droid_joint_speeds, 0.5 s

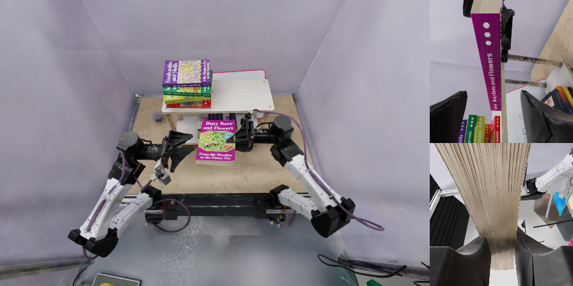R joints 27 54 51 4 -63 101, 138 -51 394, 2 100 0, -18 0 -98, 22. L joints -25 36 50 -13 66 79, 133 90 396, 0 -100 -1, -18 1 -98, 65. Camera -176 -3 952, 49 1 -87, 0 -100 -1

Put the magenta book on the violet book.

[0.00, 0.00, 0.00, 0.00, 0.00, 0.00, 1.00, -0.26, 0.09, 0.00, 0.08, -0.27, 0.01, 0.25]
